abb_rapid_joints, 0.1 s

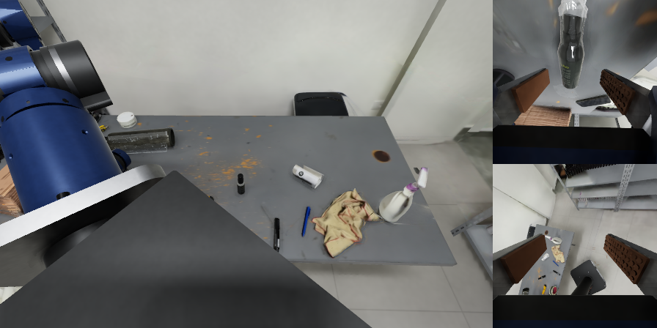R joints 98 -11 -121 -54 -139 -78, 254 -503 769, 59 2 -81, -51 -76 -39, 75. L joints 88 18 -106 -37 40 -25, -17 726 63, -35 36 -87, -72 -69 0, 69. Torso joints 281. Base. Head 40 52. Camera 6 39 871, 47 41 -78, 65 -76 -1
T_ROB_R: MoveAbsJ [97.6,-11.2,-121.0,-54.1,-139.3,-77.9], vmax, fine, tool0;
T_ROB_R: g_MoveTo 75.4;
T_ROB_L: MoveAbsJ [88.1,17.8,-106.4,-37.0,40.2,-25.1], vmax, fine, tool0;
T_ROB_L: g_MoveTo 69.3;
Set_torso [281.5];
Set_base [0.0,0.0,0.0];
Set_head [40.0,51.5];

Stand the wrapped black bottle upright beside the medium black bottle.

T_ROB_L: MoveAbsJ [86.8,18.6,-107.0,-35.0,43.4,-24.4], vmax, fine, tool0;
T_ROB_L: g_MoveTo 70.3;
Set_head [39.9,51.6];
